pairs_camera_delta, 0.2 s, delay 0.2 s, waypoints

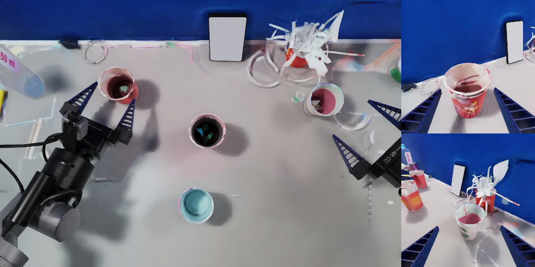R 313 -26 753, -67 -69 29, 73 -68 7, 103. L -188 -85 797, 40 -87 29, 91 41 -5, 89. Camera 857, -1 -11 -99

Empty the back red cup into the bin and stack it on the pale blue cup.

R: position x=+0 y=+0 z=+0 rotation rx=+0.0 ry=+0.0 rz=+0.1 grip=+1 | L: position x=+10 y=-21 z=+12 rotation rx=-0.1 ry=-0.1 rz=+0.1 grip=-1
